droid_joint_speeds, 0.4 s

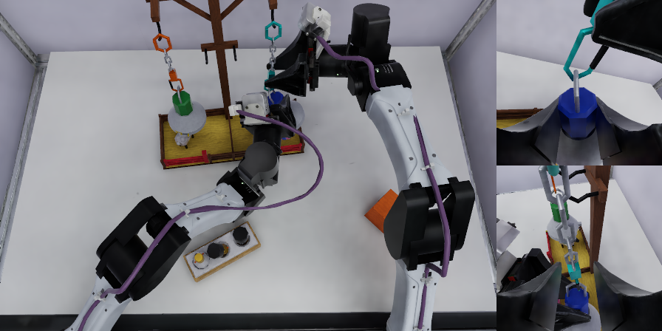R joints 8 130 120 -16 -74 -22, 517 -70 258, 11 99 -12, 99 -12 -5, 39. L joints -47 138 91 55 -41 -19, 514 -85 162, 99 -10 10, -13 -91 39, 36. Camera 68 -35 899, 37 2 -93, 0 -100 -2

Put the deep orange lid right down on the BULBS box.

[-0.16, -0.04, 0.03, -0.37, -0.14, -0.31, 0.54, 0.01, -0.02, -0.02, 0.01, 0.03, 0.26, 1.00]
